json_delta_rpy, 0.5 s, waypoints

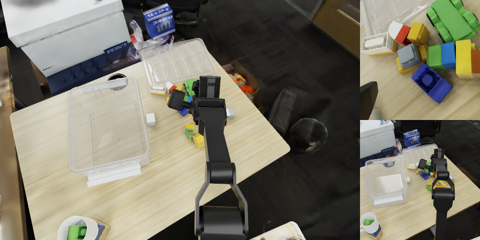R 521 -179 112, 71 -2 -71, -42 -82 -39, 85. Camera 152 5 749, 44 -17 -88, -37 -93 0

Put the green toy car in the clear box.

{"arm": {"position": {"x": 81.6, "y": -65.4, "z": -50.5}, "rotation": {"roll": -13.2, "pitch": -8.6, "yaw": 8.8}, "grip": 1.00}}
